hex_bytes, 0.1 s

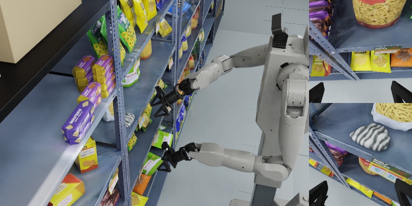R -1 1222 1605, -80 57 -16, -20 0 98, 89. L 37 1519 1507, -77 62 14, 29 14 95, 89. Base. Camera 1294, 0 59 81, 100 0 0

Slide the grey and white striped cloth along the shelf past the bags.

8008008008008008000258008008008008008000378398127FD
